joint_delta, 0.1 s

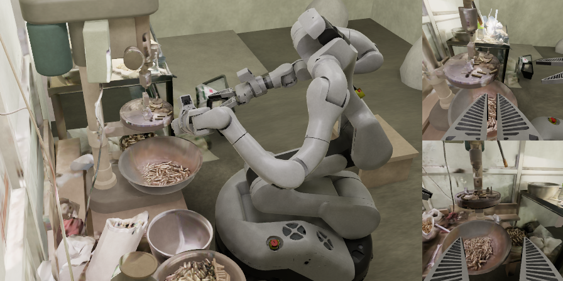R joints -129 4 7 -164 4 -18 5, 335 -260 358, 92 -1 -38, -1 -100 1, 119. L joints 24 39 19 -124 -24 61 -56, 488 -40 412, 20 -82 -54, -97 -26 3, 18. Camera 532 1568 1433, -9 -82 -56, -99 11 0

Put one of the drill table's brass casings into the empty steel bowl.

R500500500500500500500499 L386427602679520364448498
